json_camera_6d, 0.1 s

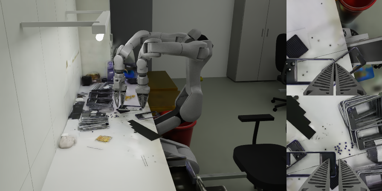R -172 72 1943, -2 97 25, -99 -5 15, 24. L -1 81 1944, 1 92 40, 99 4 -14, 2. Camera 808, 0 -94 -34
{"right": {"position": [-0.172, 0.072, 1.943], "rotation": [-0.156, 0.247, -0.956, -0.988, -0.054, 0.147], "gripper": 0.024}, "left": {"position": [-0.001, 0.081, 1.944], "rotation": [0.142, -0.393, 0.908, 0.990, 0.044, -0.136], "gripper": 0.002}}

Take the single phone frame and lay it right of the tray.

{"right": {"position": [-0.172, 0.079, 1.947], "rotation": [-0.157, 0.258, -0.953, -0.988, -0.046, 0.150], "gripper": 0.000}, "left": {"position": [-0.002, 0.081, 1.944], "rotation": [0.142, -0.392, 0.909, 0.990, 0.046, -0.135], "gripper": 0.000}}
